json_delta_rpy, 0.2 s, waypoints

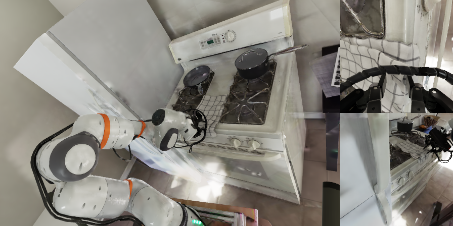R 449 -80 38, 48 -9 -87, -86 17 -49, 39. Camera -97 -489 735, 58 57 -59, 26 -81 -53

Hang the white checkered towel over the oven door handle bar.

{"arm": {"position": {"x": 0.6, "y": 0.8, "z": 0.0}, "rotation": {"roll": 0.1, "pitch": -0.4, "yaw": 0.0}, "grip": 0.00}}
